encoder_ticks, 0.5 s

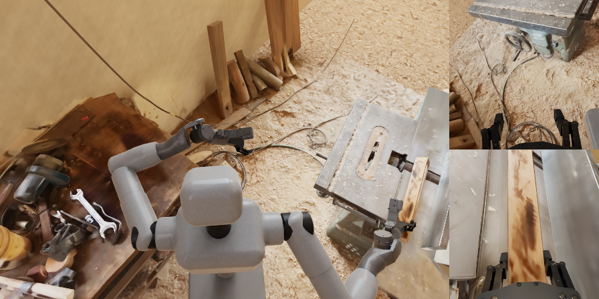R joints -68 26 58 -97 26 19 -2, 68 -791 40, 41 -77 -49, -45 -63 63, 48. L joints -82 28 74 -106 -54 49 -25, 394 -135 228, 19 -75 -63, -95 1 -30, 72. Camera -184 -20 1183, 50 -1 -87, -5 -100 -2
1277,2339,2709,941,2349,2265,2025,48,1113,2366,2887,839,1439,2605,1760,72

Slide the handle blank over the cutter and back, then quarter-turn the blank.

1305,2351,2589,932,2174,2296,1821,6,1113,2366,2887,839,1439,2605,1760,72
